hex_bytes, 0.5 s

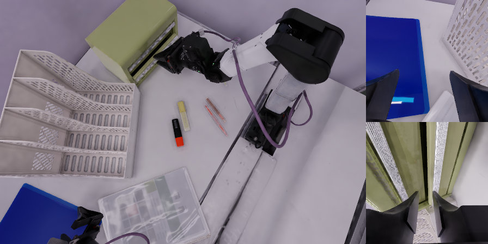R -91 633 404, -72 43 55, 34 90 -26, 24. L -336 641 -142, -84 19 50, 49 -12 87, 87. Camera 736, -1 97 25, 100 1 0

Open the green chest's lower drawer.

6EC87B8298F38057FAA00800800800800800800000
